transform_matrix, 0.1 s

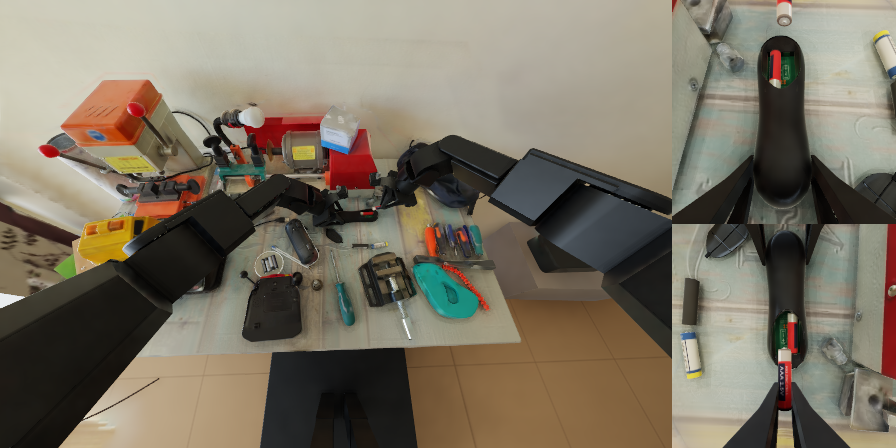R 580 -124 68, -4 39 -92, 100 8 -1, 9. L 571 5 13, 7 -70 -71, -100 -8 -1, 42. Base. Camera 216 25 594, 49 -1 -87, 0 -100 1
right matrix: -0.068 0.997 -0.038 0.580 0.918 0.077 0.390 -0.124 0.391 -0.008 -0.920 0.068; gripper: 0.009
left matrix: 0.053 -0.996 0.066 0.571 -0.711 -0.084 -0.698 0.005 0.701 -0.010 -0.713 0.013; gripper: 0.042
base: 0.000 0.000 0.000

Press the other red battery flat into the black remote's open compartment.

right matrix: -0.070 0.997 -0.035 0.582 0.917 0.078 0.390 -0.124 0.392 -0.005 -0.920 0.064; gripper: 0.003
left matrix: 0.067 -0.996 0.065 0.569 -0.716 -0.093 -0.692 0.007 0.695 0.000 -0.719 0.009; gripper: 0.035
